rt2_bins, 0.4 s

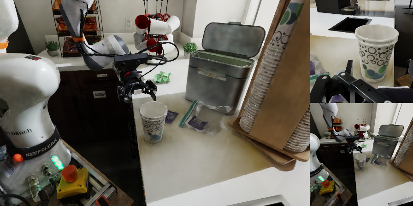R 294 -194 99, -45 -87 -22, -89 46 0, 89. Camera -80 -517 419, 68 49 -55, 59 -81 0

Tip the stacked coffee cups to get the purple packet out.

0 128 128 128 128 128 128 0
